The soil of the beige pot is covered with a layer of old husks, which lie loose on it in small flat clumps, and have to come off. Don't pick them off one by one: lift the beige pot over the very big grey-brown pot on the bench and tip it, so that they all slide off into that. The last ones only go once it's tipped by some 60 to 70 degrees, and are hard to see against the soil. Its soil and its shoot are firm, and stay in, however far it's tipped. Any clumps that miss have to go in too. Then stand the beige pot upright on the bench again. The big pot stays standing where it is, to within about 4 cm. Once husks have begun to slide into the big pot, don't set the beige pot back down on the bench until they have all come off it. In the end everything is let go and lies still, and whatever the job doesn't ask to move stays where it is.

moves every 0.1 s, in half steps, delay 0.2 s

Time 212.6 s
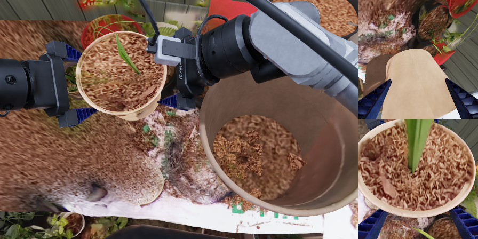C563 R488617333426566516497474597104e576572266 L454619331554571546487453587104e382610261

R455502484497498505500 L499504494498504492500
R455502486497498505500 L499504494498504492500
R453502485497498505500 L497506495498506492500
R451502485497498505500 L495506495498506492500
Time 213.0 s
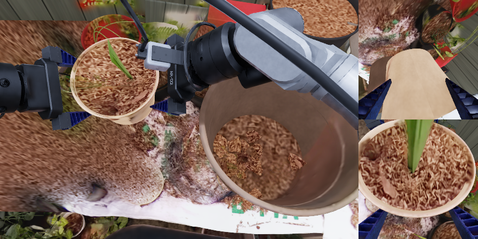C563 R483621332427567515499477597104e574573268 L450624330555572543488456589104e381613259

R453500485497498505500 L496504493498504492500
R455500486 L499504494498504492500
R455502486497498505500 L499504494499504494500
R453504485 L496506493499504494500
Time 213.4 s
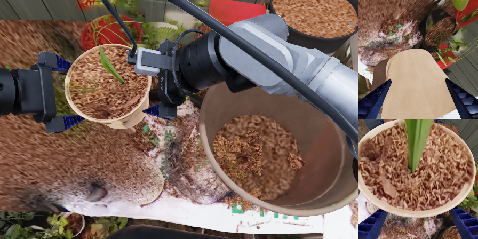C563 R479625331427567514500479598104e571573269 L445628330556573540488459590104e380615256

R454502486499500504500 L497506495500506492500
R455502484 L497506495500506492500
R455502486498498507500e485512508 L499504494501504494500
R455502486498498507500e483512508 L497504495501504494500
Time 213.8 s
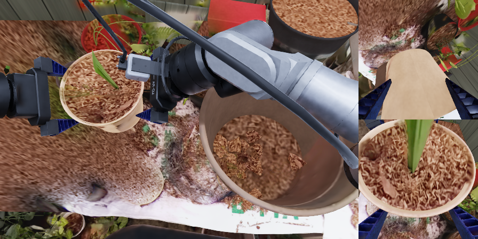C563 R475629331428568514501481598104e568574271 L441632329556573538490460591104e380617254

R454500486498500507500 L497504495500506492500
R453500485 L497504495501506494500
R455500486 L499504494499504494500
R455500486499498504500 L498504492501504494500
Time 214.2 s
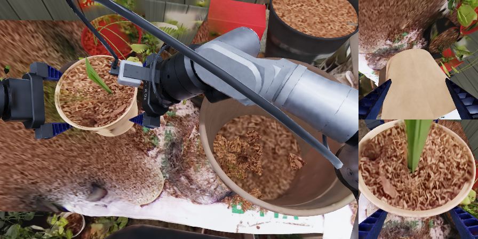C563 R470633330428568513502483598104e566576272 L437636329557574537491462592104e379619252

R454502486 L496506493500504492500
R454502486499500506500 L497506495500506492500
R455500486499500506500 L499504494501506494500
R457500486 L498504492501504494500e493498487
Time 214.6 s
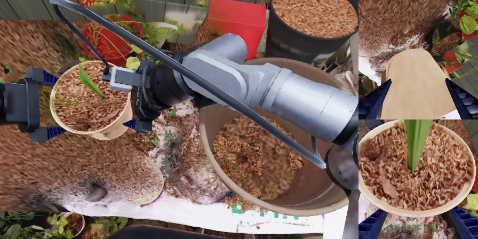C563 R466636329428569513503484599104e563577273 L432639328557574535491463592104e379620250

R455500486499500506500 L499504494501504494500e493496487
R454502488499500506500 L497506495501504494500
R456500488499500506500 L497506495501504494500
R456500488501500506500 L499504494501504494500
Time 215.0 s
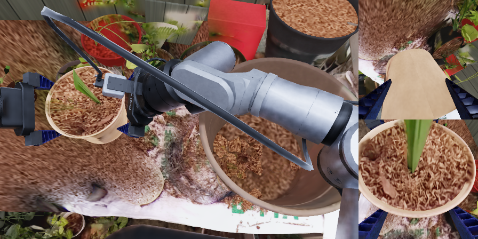C563 R462640327429569513504485599104e560578274 L428643327558574534493464593104e378620247

R456500488501500506500 L499504494501504494500
R456500488501498506500 L499506494502504491500
R456500488499498506500 L499506494502504491500
R456500488499500506500 L497506495501504494500e496496491
